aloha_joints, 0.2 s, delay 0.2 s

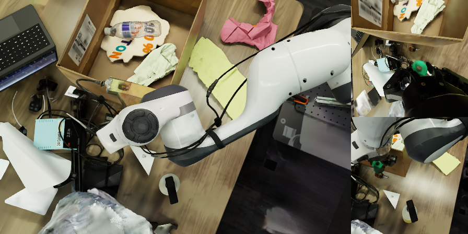R joints 42 55 -1 -54 -16 117 -56, 660 500 249, 29 -9 -95, -94 -22 -27, 54. Camera 467 595 1153, 7 -18 -98, -91 -41 1
[0.731, 0.969, -0.026, -0.935, -0.276, 2.047, -0.976, 0.61]

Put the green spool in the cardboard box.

[0.559, 0.750, 0.039, -1.063, -0.119, 1.918, -1.093, 0.16]
